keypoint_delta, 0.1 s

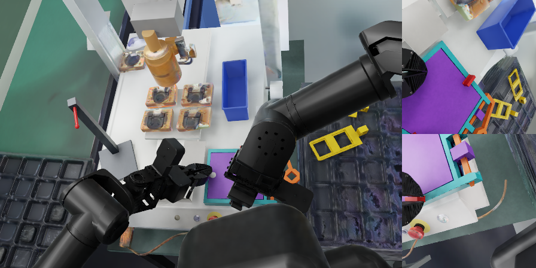R -74 913 323, -25 96 12, -43 0 -90, 6. L -151 922 400, 57 69 45, 64 -2 -77, 0. Camera 967, -15 86 48, 98 18 0

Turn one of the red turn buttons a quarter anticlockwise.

R502500509487500478502500485 L499503499500502500500502500
